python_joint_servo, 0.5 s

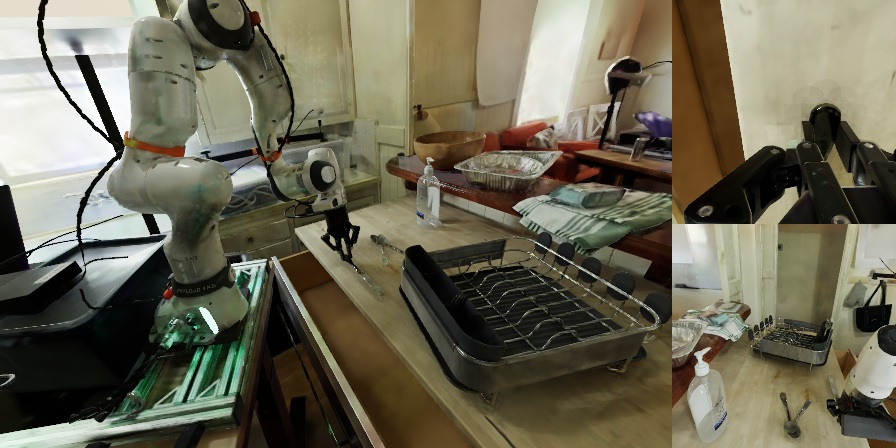R joints 68 20 -30 -149 -20 161 130, 346 215 28, 10 -25 -96, 95 32 1, 23. Camera 286 -556 514, 5 90 -43, 99 -10 -11
arm.servo_j([1.192, 0.355, -0.523, -2.602, -0.348, 2.812, 2.266])
arm.gripper.move(0.023)

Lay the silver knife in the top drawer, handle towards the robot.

arm.servo_j([1.236, 0.170, -0.577, -2.632, -0.422, 2.659, 2.291])
arm.gripper.move(0.000)
